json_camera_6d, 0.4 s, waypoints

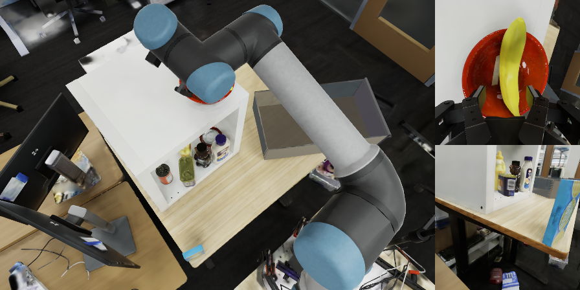R -39 -176 762, 24 10 97, 52 -86 -4, 56. Camera 1106, 0 -45 -89
{"arm": {"position": [-0.039, -0.176, 0.762], "rotation": [-0.822, -0.507, 0.260, 0.516, -0.856, -0.037], "gripper": 0.056}}

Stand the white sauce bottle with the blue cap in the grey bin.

{"arm": {"position": [-0.047, -0.159, 0.699], "rotation": [-0.740, -0.646, 0.190, 0.653, -0.757, -0.029], "gripper": 0.063}}
